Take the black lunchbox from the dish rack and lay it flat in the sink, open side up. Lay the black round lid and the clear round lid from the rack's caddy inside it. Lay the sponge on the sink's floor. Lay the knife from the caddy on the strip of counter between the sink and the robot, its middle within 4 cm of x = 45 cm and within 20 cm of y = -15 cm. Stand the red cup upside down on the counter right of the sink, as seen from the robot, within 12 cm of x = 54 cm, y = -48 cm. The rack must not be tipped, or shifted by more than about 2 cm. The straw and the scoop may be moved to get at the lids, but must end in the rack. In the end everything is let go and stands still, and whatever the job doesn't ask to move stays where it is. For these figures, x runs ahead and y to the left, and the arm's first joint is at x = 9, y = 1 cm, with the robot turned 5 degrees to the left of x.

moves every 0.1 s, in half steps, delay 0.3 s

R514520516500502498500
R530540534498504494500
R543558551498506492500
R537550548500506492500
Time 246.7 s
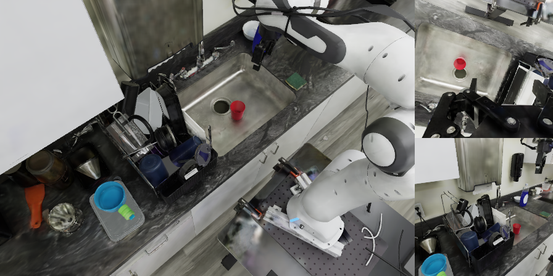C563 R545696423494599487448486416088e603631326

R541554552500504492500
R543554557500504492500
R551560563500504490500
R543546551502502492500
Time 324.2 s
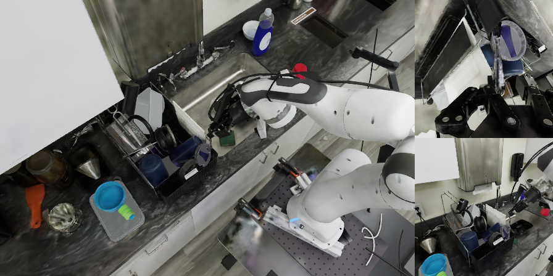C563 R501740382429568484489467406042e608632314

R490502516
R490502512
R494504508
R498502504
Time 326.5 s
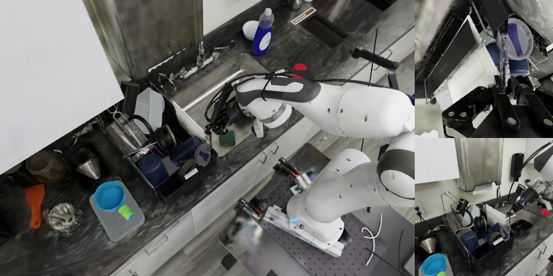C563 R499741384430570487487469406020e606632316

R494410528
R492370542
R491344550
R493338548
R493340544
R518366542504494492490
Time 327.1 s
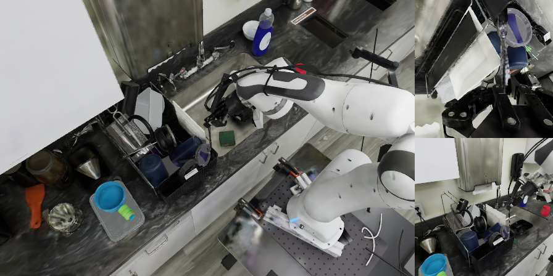C563 R498733388431570485487467406020e606632314

R542390542508486482490
R566438537510480470490
R580472533512476466490
R556492519508482474490
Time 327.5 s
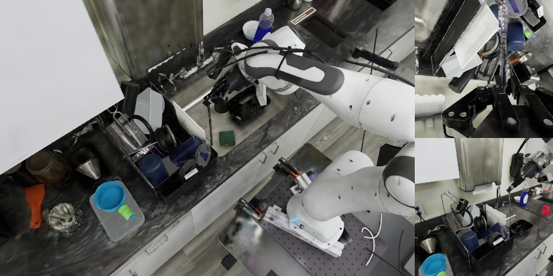C563 R498711396431571486487468406020e609633310

R556508517510480472490
R560518517512478468490
R544514513510480474490
R546520515512478474490
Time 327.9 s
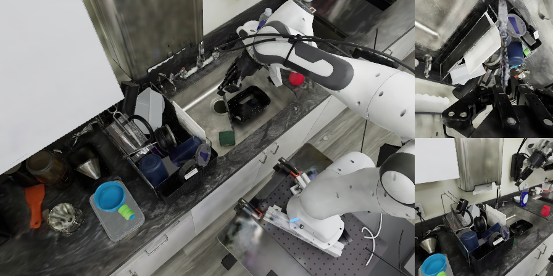C563 R511704401445582483493476403020e609633310

R550530515514474470490
R536524512512478478490
R534534510512476476490
R536544510514472474490
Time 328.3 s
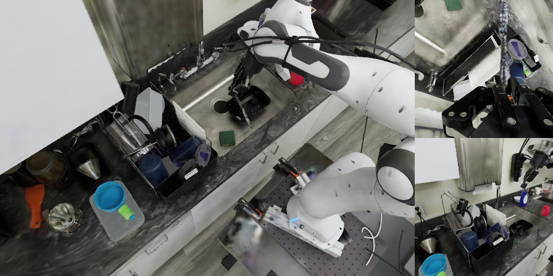C563 R521708404460590483497481402020e607633311

R526538506514474478490
R526550504514474476490
R528562502516472474490
R524558502516474478490
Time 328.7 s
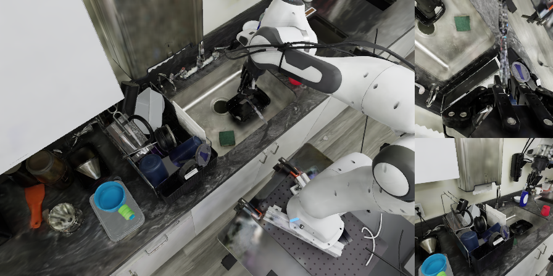C563 R529715406475596485504486401020e606632313

R520568504518474478490
R518576508522472480490
R516574508522474482490
R516580506522472480490
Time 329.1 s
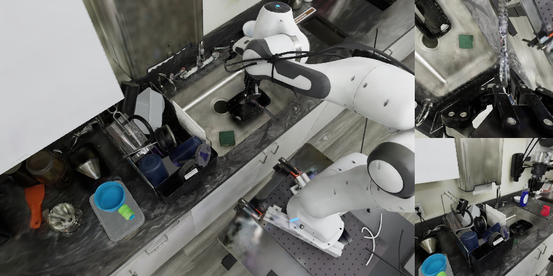C563 R534722406489598487511488401020e604632314

R518582506522472480490
R514576506520472482490
R514580504520472480490
R516584506520472478490
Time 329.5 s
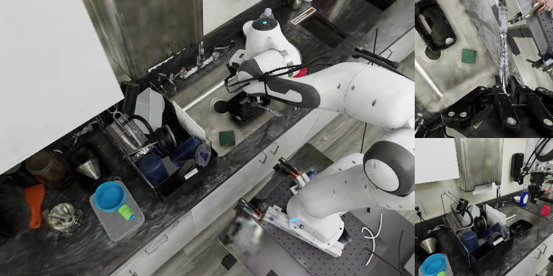C563 R540734407504600494521493402020e601631316

R512578506520474480490
R512580504520476480490
R512584506522474480490
R508576504520476484490
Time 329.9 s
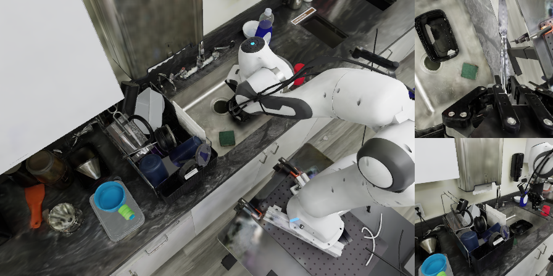C563 R546746408518598502532496405020e598631318

R508582502520474482490
R510584502518474482490
R506578502516476484490
R504584500516474484490
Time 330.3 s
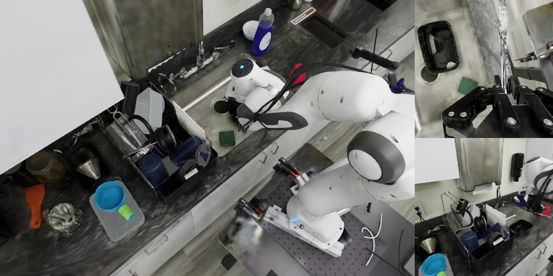C563 R551758410531594513541499409020e594631323

R504588500516474482490
R498578496514476488490
R496584492510478490490
R496586492510478490490
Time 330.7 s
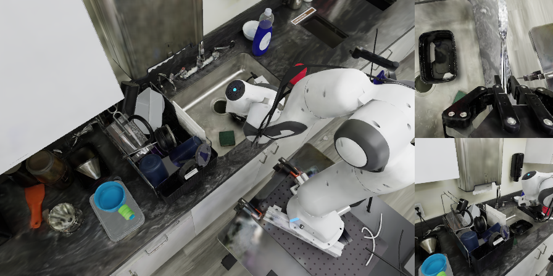C563 R557769411542587524550500414020e588631330

R496594492508480490490
R492594488506482494490
R484576488502486498490
R480566492500490500490
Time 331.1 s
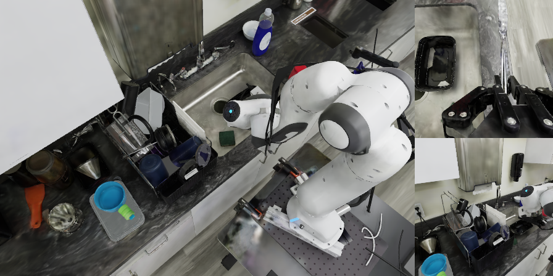C563 R562780413549580535558500419020e583634341

R478554496500494504490
R478548498500494504490
R480544496500496504490
R480536492498496504490
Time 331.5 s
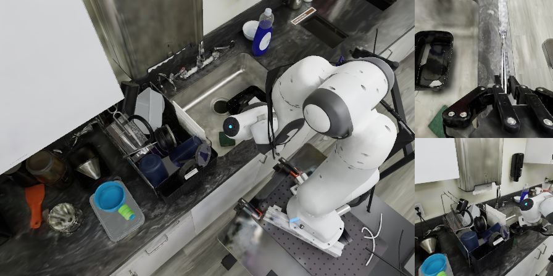C563 R564790412550577539562499422020e578637351

R478530490498496504490
R478526490498494504490
R478524490498494504490
R478524490498494504490
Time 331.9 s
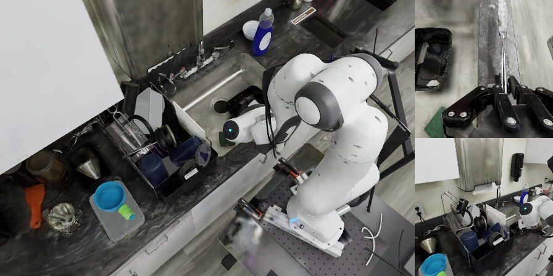C563 R564797412551577540562499422020e575641357

R478526490500496506490
R478520490500496506490
R478516488498496506490
R476510488498494506490
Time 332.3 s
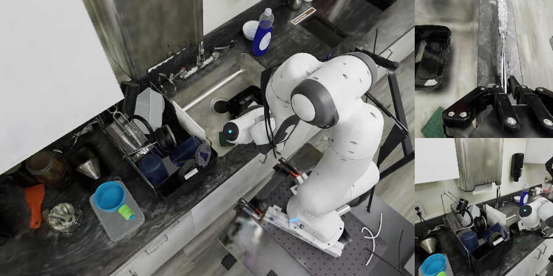C563 R565799412551576540563499422020e573642360

R474506488498494506490
R474504486498494506490
R474504486498494506490
R476504486498496506490
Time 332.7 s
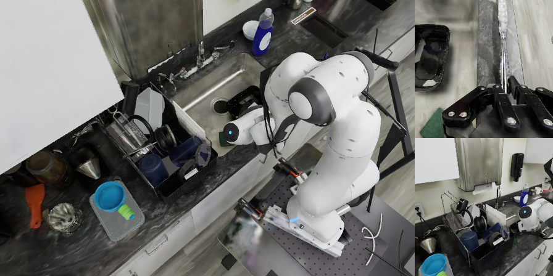C563 R565801413551576540562499422020e573644362

R482504488
R490502490
R498502494
R502500496
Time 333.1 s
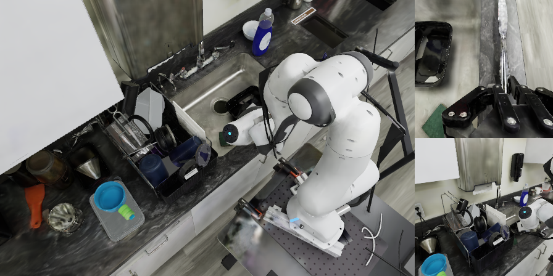C563 R563802412549577541564500423020e572644361

R504500496
R504500496
R504500496
R504498498
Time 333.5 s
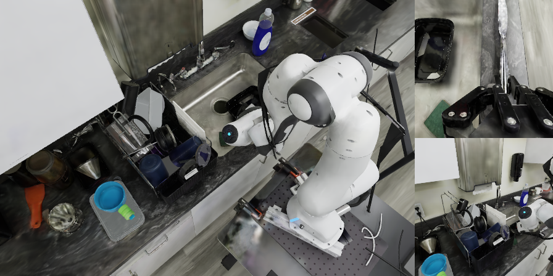C563 R561802411548578541564500423020e572644361

hold
hold
hold
R502498502500500500520
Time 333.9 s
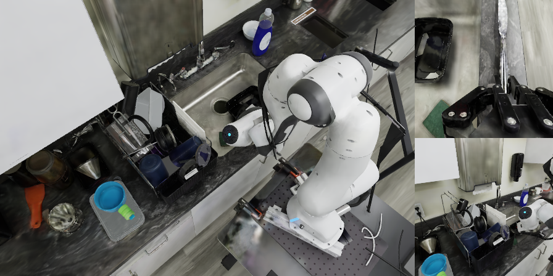C563 R562802411548578540564500423020e572644361

R500498502500500500520
R500498500500500500520
R500498500500500500513
hold
hold
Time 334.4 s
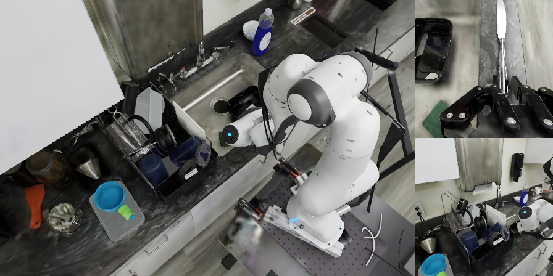C563 R562802411548578540564500423031e572644361

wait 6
R490454492498498500500
R480408484
R456372471488494504500
R438350461482488506500
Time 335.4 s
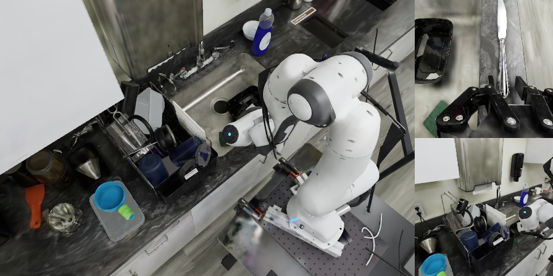C563 R562802411548578540564500423040e572643361

R427348453476482508500
R423354445472478510500
R421362441470478510500
R423368439468478508500
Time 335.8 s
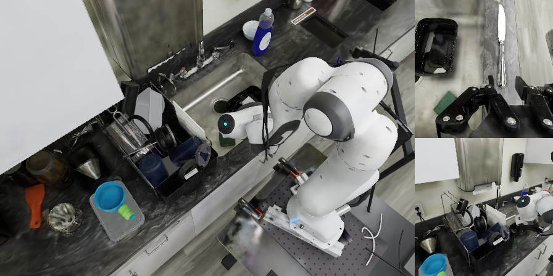C563 R554787409545582535565496424040e578636346

R421374435466478506500
R413376437464478506500
R403382435462478506500
R395390435460478508500
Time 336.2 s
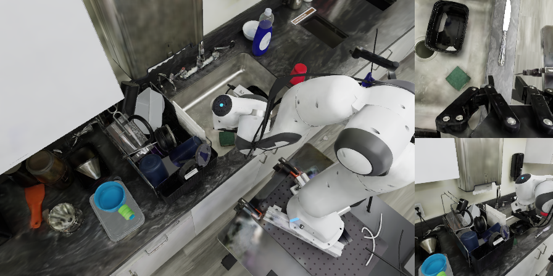C563 R541767402536589527573492432040e588631326

R401412437462480506500
R407432441464484504500
R413448445468486502500
R432466457472490500500
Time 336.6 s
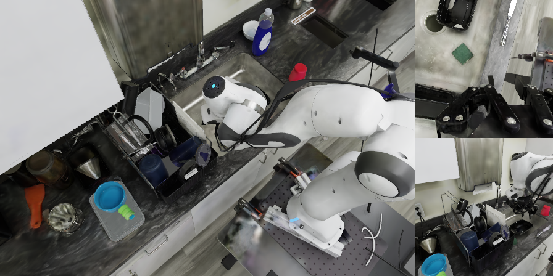C563 R528749393528595517580487442040e594631318

R429480455474490498500
R421490451472490498500
R407494443472490498500
R421498451474492498500
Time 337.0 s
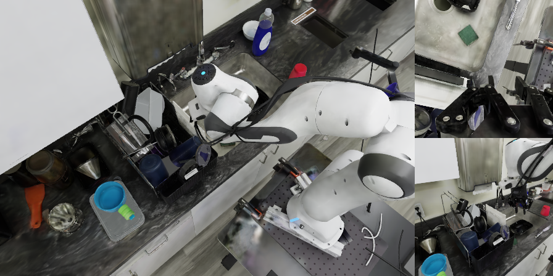C563 R517740387523597510584485449040e594631318

R421502451476492496500
R425506453478492496500
R427508451478492496500
R431508453478492496500
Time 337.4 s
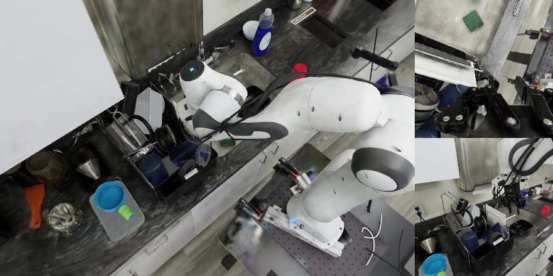C563 R507738382520598504587484453040e590631322

R446506461480494496500
R454506465482496496500
R460506468484496494500
R462506468484496494500
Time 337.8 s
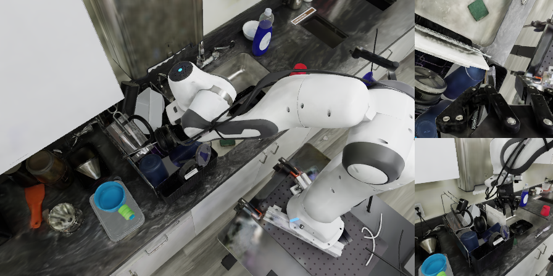C563 R499738378519598500588483456040e586631325

R464506466484496494500
R466506468484496494500
R466506468484496494500
R468504468486496494500
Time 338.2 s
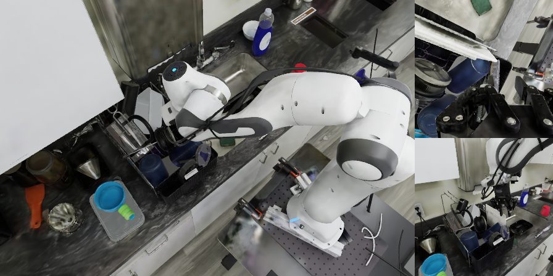C563 R495738376518598498589482458040e584632327

R470504470486496494500
R476506472486496494500
R482506474486498494500
R484506476488498494500
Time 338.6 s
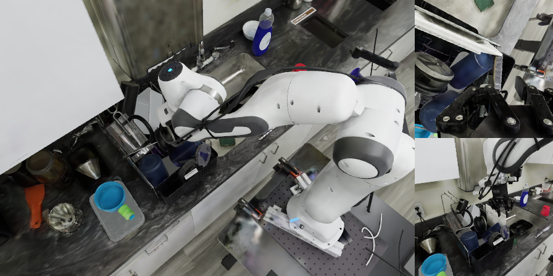C563 R492739375518598496589482459040e582632328

R486504476488498494500
R486504476488498494500
R486504482490498496500
R490504490492498496500
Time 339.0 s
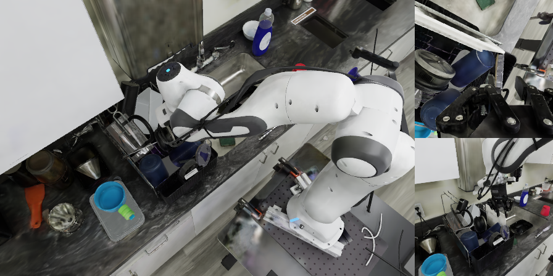C563 R491739374518598495589482459040e581632329

R494504496
hold
hold
R504498500
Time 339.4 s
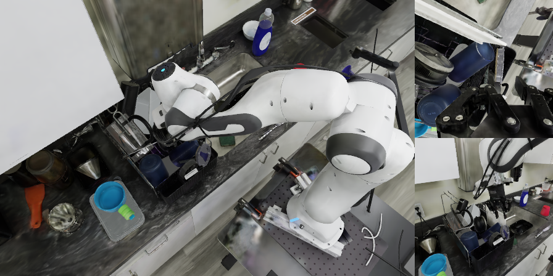C563 R489739372520597491589478461040e579633331

R504496500
R504496500
R504496500
R504498500
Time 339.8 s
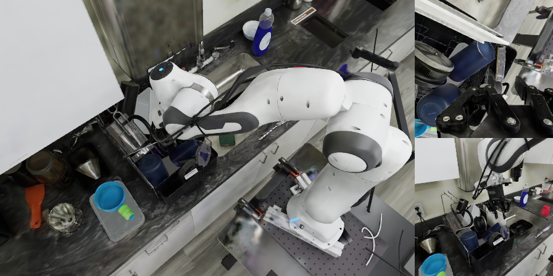C563 R489740372521597490589477461040e577633332

R504498500
R504498500
R510516496
R514536494
R520554492
R518564492502502502500
R510558496
R506554498504502504500
R502548500504502506500
R500546500504502504500
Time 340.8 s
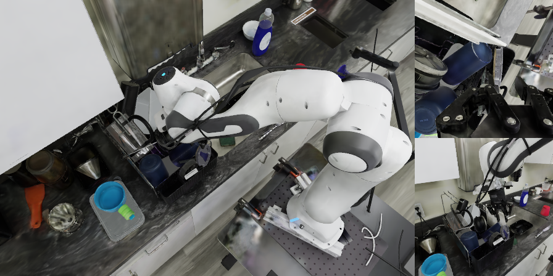C563 R492744370523597489589475461040e578633332

R498542500
R496536502
R496536502
R496536502504502504500
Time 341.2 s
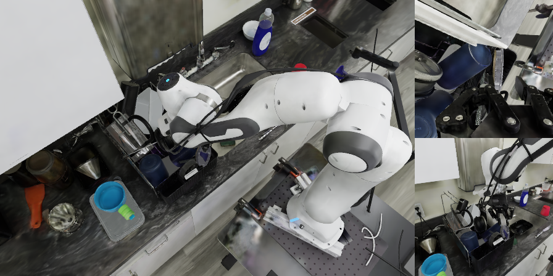C563 R493749370522597490589475461040e577633332

R496538502504502504500
R496536502
R494530502
R492526504
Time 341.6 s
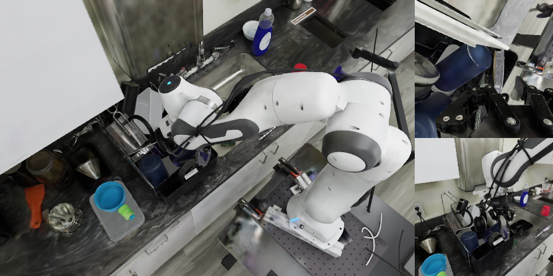C563 R494752369522597489589475461040e577633332

R492522504
R492520504
R492520504
R492520504
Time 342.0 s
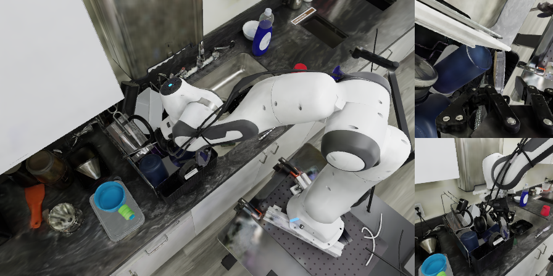C563 R494753369522597489589475461040e577633332

R494516504
R498512502
R500506504
R500500504
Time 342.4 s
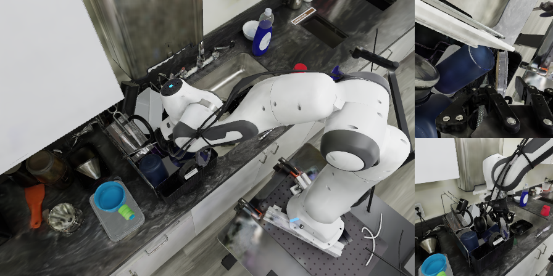C563 R494755369521597490589477461040e576633333

R502498506
R502498506
R502498504
R502498504
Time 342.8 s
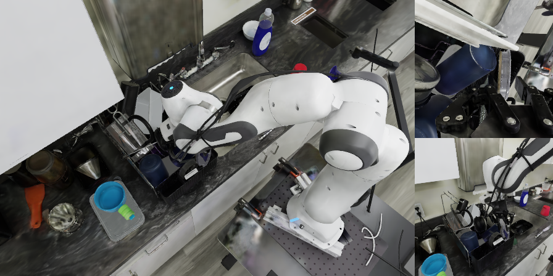C563 R493756369520597490589477460040e576634333

R500498502
R500498500500500500460
R500498500500500500460
R500498500500500500462
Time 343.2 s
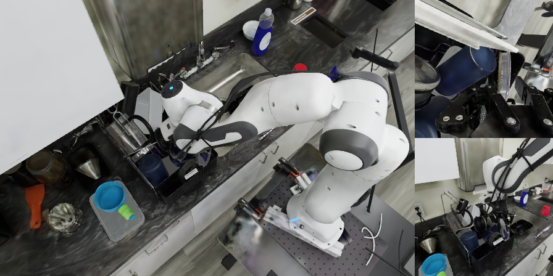C563 R493756370521597491589477460040e576634333

R500498500500500500472
R500498500500500500481
R500498500500500500482
R500498500500500500482
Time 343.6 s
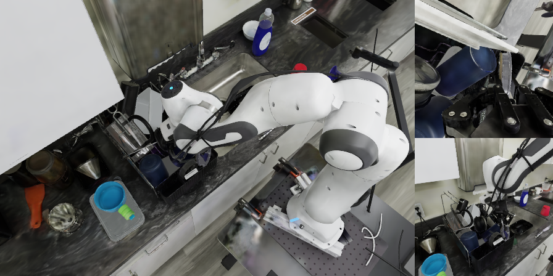C563 R493756370521597491589477460018e576634333

R500498500500500500482
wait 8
R508452504
R514406508
R528372522504508500490
R542354534508516498490
R557382547514526496490
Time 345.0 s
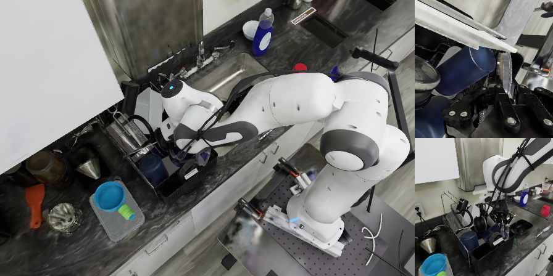C563 R494754370521597491589477460017e577633332

R565416555518536492490
R552456543514528492490
R553476545516530490490
R555486553518534490490
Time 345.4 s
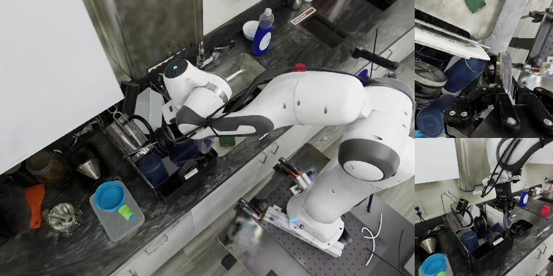C563 R498736376520598495585481451017e585631327

R563494565522540490490
R571500571524544492490
R555504551518532494490
R551518551518528496490
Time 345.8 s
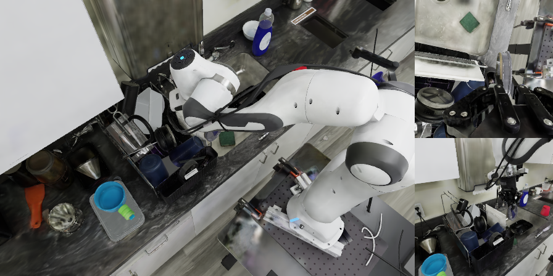C563 R503731383522598501577484438017e588631324

R547528555522528498490
R541532550520526498490
R543542557522526500490
R541550560522526500490
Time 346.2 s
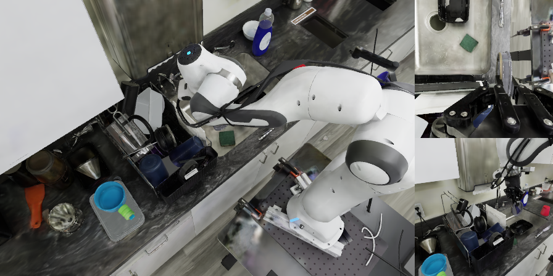C563 R512731394526596508561489422017e589631324

R539556562522524500490
R539564564522524500490
R537570568522526500490
R537574568522526500490
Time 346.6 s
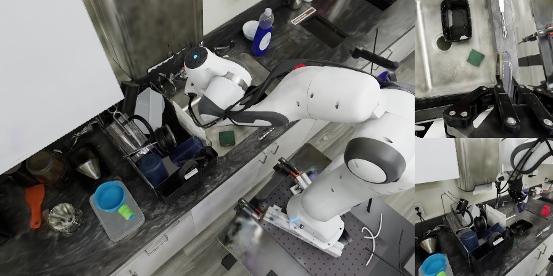C563 R518735403529595515550499413017e589631325

R535576570522526500490
R535576570522526500490
R535576570522526500490
R535576570522526500490
